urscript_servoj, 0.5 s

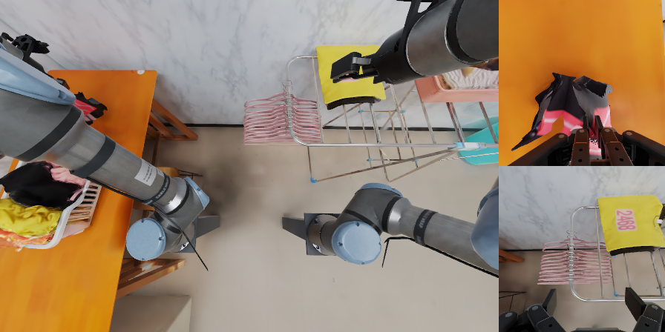R joints -41 -53 -109 -87 70 45, 372 -226 435, 48 2 -88, 0 -100 -2, 88. L joints -39 -116 -80 -74 90 57, 521 738 175, 0 0 -100, -11 -99 0, 12. Camera 81 1 749, 26 1 -96, 1 -100 -1
servoj([-0.7213, -0.9331, -1.9006, -1.5154, 1.2155, 0.7867]) # right
rq_move(0) # right
servoj([-0.6801, -2.0332, -1.3990, -1.2854, 1.5771, 0.9954]) # left
rq_move(221) # left

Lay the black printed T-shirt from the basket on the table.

servoj([-0.6899, -2.0194, -1.4543, -1.2419, 1.5757, 0.9857]) # left
rq_move(149) # left
